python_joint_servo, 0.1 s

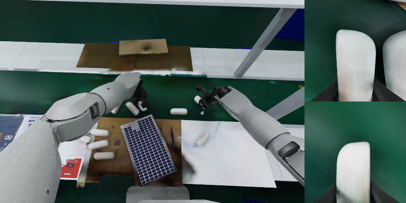R joints -29 -34 47 60 -16 -41 32, 646 -271 27, 26 23 -94, 65 -76 -1, 38. L joints 55 18 -90 -39 -28 -33 56, 649 129 19, -11 -6 -99, -49 87 0, 38. Torso joints -127. Base. Head 0 60. Camera 163 60 874, 50 -1 -86, 0 -100 1
right.servo_j([-0.513, -0.594, 0.813, 1.053, -0.271, -0.719, 0.563])
right.gripper.move(0.038)
left.servo_j([0.969, 0.306, -1.570, -0.680, -0.483, -0.577, 0.985])
left.gripper.move(0.038)
torso.move(-0.127)
base.move(0.000, 0.000, 0.000)
head.move(0.000, 1.055)

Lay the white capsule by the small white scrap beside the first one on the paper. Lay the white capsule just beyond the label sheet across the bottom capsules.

right.servo_j([-0.507, -0.640, 0.804, 1.151, -0.279, -0.766, 0.589])
right.gripper.move(0.027)
left.servo_j([0.977, 0.349, -1.560, -0.762, -0.465, -0.546, 1.028])
left.gripper.move(0.027)
